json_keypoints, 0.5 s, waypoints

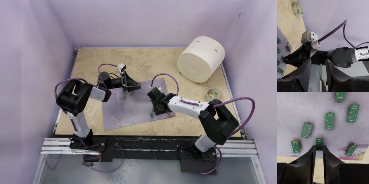R 220 -92 25, 35 11 -93, 34 -94 2, 12. L 312 38 174, 24 -97 2, -14 -1 99, 27. Camera -139 -23 915, 48 7 -87, 8 -100 -3
{"right": {"points": [177.5, -104.9, 136.8, 214.1, -76.7, 24.9, 225.1, -107.2, 25.5]}, "left": {"points": [283.1, 154.7, 171.2, 309.1, 38.1, 197.2, 315.6, 38.6, 150.7]}}

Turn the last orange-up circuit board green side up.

{"right": {"points": [177.4, -104.9, 137.0, 211.6, -70.2, 24.9, 227.3, -113.9, 25.7]}, "left": {"points": [282.9, 162.9, 179.1, 308.9, 46.2, 207.2, 315.8, 46.9, 155.8]}}
